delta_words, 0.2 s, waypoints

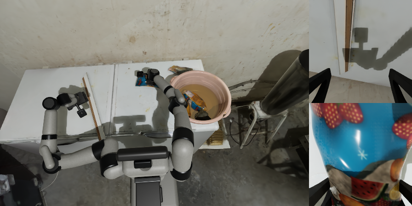R -52 1012 753, -15 97 21, 8 -20 98, 72. L -505 890 500, -22 91 34, -85 0 -53, 79. Camera 1073, -2 88 48, 100 2 0

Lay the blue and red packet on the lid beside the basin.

R left 7 down 6 away 6 tipaway 1 ccw 1 tipleft 1 close 40 L right 0 tipaway 0 open 1
